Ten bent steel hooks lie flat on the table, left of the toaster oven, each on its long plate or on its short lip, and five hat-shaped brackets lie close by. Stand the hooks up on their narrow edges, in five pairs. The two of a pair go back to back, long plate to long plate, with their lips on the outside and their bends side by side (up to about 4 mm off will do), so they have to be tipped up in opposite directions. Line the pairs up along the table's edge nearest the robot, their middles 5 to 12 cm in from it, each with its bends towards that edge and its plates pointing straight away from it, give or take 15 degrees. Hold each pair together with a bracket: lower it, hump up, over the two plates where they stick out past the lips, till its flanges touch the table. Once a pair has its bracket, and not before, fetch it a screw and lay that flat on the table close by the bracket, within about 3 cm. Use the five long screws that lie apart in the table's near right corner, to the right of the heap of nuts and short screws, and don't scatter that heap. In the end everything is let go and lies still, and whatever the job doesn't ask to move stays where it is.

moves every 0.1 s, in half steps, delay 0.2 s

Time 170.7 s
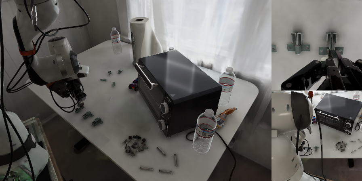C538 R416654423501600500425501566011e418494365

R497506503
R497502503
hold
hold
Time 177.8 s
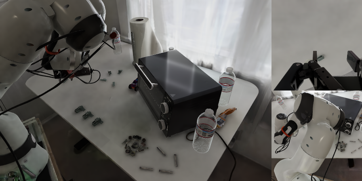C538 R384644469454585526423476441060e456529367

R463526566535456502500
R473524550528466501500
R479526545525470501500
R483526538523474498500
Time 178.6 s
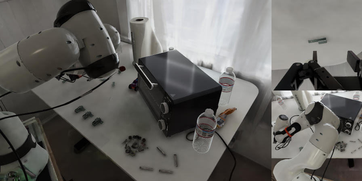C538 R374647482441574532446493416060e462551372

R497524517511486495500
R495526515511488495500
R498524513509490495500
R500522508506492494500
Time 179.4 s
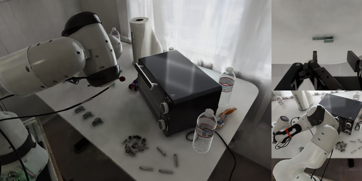C538 R372650486438571533452498413060e462558374

R503508500
hold
hold
hold
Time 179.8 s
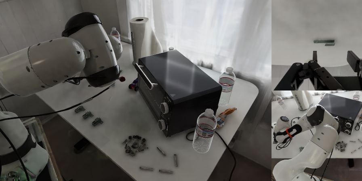C538 R373651486439572533453501412060e462558374

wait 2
R500508500
R500514500
R500520500
R499516501
R496516504
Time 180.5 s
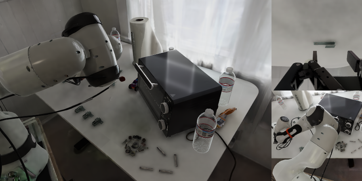C538 R373653486440573532454501411060e462559375

R496514504
R494516506
R496512507501500501500
R496506507
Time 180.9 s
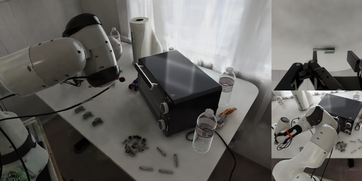C538 R373656485440574531454501411060e462560376

R496502507
R497500506
R496498504
R496498504
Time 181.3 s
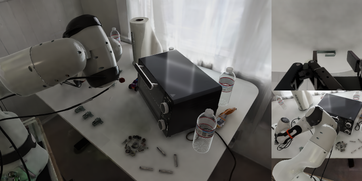C538 R373657485440574531454501411060e461561376

R496498504
R497498503
R498498504
hold
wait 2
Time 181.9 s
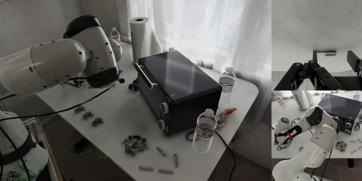C538 R372657486440573532454501411060e461561377

hold
hold
R501500499500500500460
R499500499500500500460
R499500499500500500460
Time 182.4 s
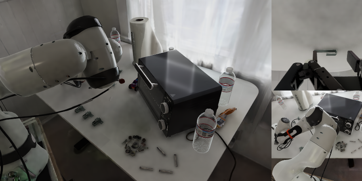C538 R373657486440573532454501411058e461561377

R499500499500500500460
R499500499500500500461
R499500499500500500470
R500500497500500500479
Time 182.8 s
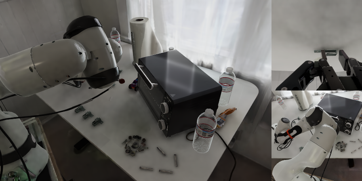C538 R372657486440573532454501411026e461561377

R500500497500500500480
R500500497500500500480
R500500497500500500480
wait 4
R500498497
hold
R500500497
hold
R501494499
R501488499
R503470494497500497490
R506454492494500494490
R513440476486502486490
R524436458475504474490
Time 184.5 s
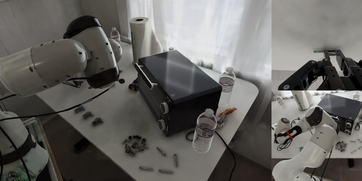C538 R372656486439573532454501411020e461560377

R534448440466506464490
R540460429460506455490
R544472422457508449490
R544478422456510448490
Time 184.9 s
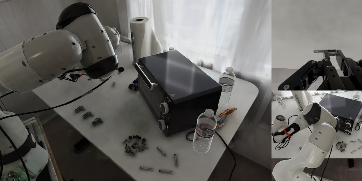C538 R372649483445579527454499411020e460550376

R542482425457512447490
R540480429460512447490
R540480429462512445490
R540480432465512445490
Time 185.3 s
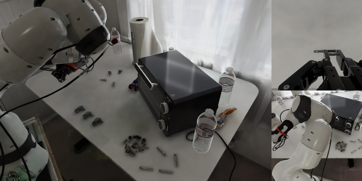C538 R376648472464592512452492413020e453533377

R540482432465512445490
R538482433465512445490
R538482433466512447490
R536482436467512445490
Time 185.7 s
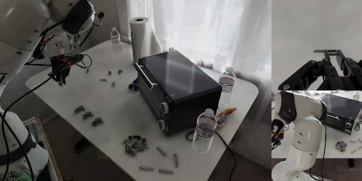C538 R381648462487599496448489415020e443520381

R538484439470512445490
R537486443470512445490e428474541
R535488444470512445490e432486545
R531490446470512448490
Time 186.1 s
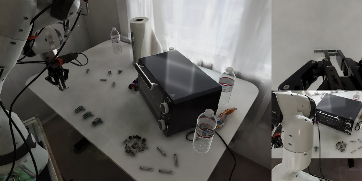C538 R385648452511597480443490418020e433514385

R528492446470512448490
R527494444472512450490
R523502445473512451490
R518508450476512457490
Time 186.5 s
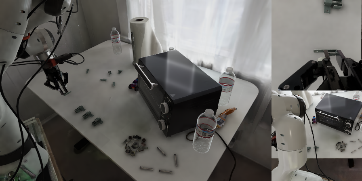C538 R391649441536586465438494421020e424514393

R511514456480510464490
R507520466484510474490
R503522475486510480490
R503522483489508486490
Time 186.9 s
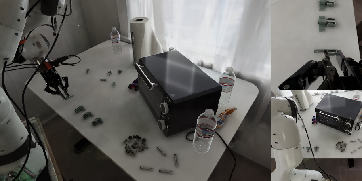C538 R394651435550576458436499423020e418516399

R502520487492506488490
R500514492493504490490
R497510494495504491490
R497510497496504493490
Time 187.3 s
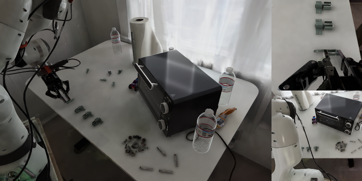C538 R395655432553571454435499424020e416520402

R496510498497504494490
R497510497497504494490
R496508498497504494490
R494508500497502494490
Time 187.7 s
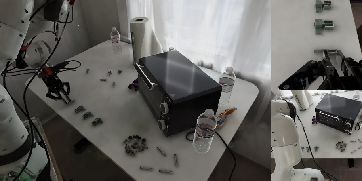C538 R396656432553571453434499425020e417521403

R493506501497502494490
R492504500497502494490
R492502500497504494490
R494500500497504494490
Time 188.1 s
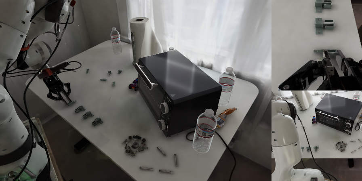C538 R396657431553570453434499424020e417522404

R494500500497504494490
R494500500497504494490
R493500498
R493500498
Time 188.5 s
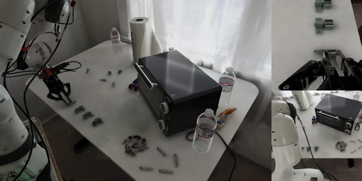C538 R396658432554570453434500425020e417523404

R496500498
hold
hold
hold
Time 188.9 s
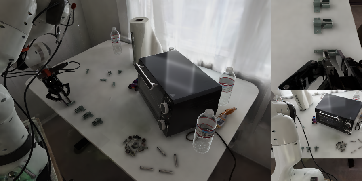C538 R395658432555568451433500425020e416524405

hold
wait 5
R500496497500500503540
R500498497500500503540
R500498497500500503540
